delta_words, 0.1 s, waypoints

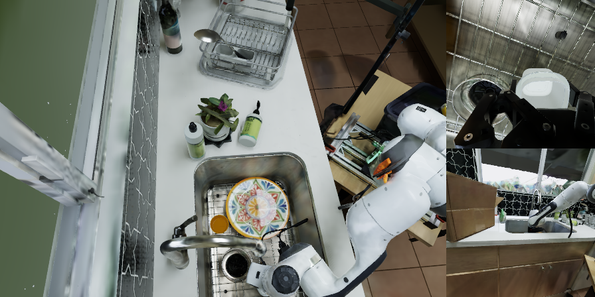R 161 1153 27, 0 100 0, 42 -1 -91, 73. Camera 1219, 0 89 45, 100 0 0

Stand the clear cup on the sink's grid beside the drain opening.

R up 2 away 1 ccw 1 close 1
